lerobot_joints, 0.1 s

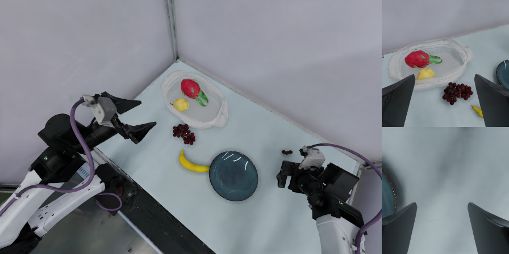R joints 3 105 80 -33 -11 -22, 438 -265 112, 53 21 -82, 45 -89 7, 75. L joints -2 30 41 -12 15 5, 254 264 323, 96 -28 0, -28 -96 -6, 88. Camera 149 1 751, 33 25 -91, 60 -80 0
{"right_j1.pos": 2.6, "right_j2.pos": 104.8, "right_j3.pos": 80.1, "right_j4.pos": -32.6, "right_j5.pos": -10.7, "right_j6.pos": -21.9, "right_grip.pos": 86, "left_j1.pos": -1.5, "left_j2.pos": 29.5, "left_j3.pos": 40.7, "left_j4.pos": -12.1, "left_j5.pos": 15.1, "left_j6.pos": 4.5, "left_grip.pos": 100}

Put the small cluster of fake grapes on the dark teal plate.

{"right_j1.pos": -0.5, "right_j2.pos": 124.4, "right_j3.pos": 103.8, "right_j4.pos": -38.6, "right_j5.pos": -19.8, "right_j6.pos": -31.9, "right_grip.pos": 77, "left_j1.pos": -1.5, "left_j2.pos": 29.5, "left_j3.pos": 40.7, "left_j4.pos": -12.1, "left_j5.pos": 15.1, "left_j6.pos": 4.5, "left_grip.pos": 100}
